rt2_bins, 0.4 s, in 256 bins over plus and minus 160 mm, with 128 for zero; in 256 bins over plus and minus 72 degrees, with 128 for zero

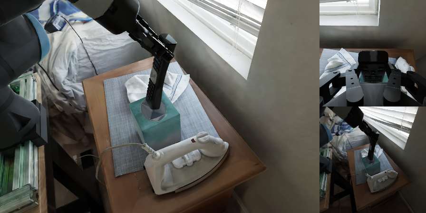R 419 -116 302, 57 2 -82, 1 -100 -2, 47. Camera 289 -492 554, 18 65 -74, 91 -39 -12

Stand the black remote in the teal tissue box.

0 124 126 112 128 128 128 236
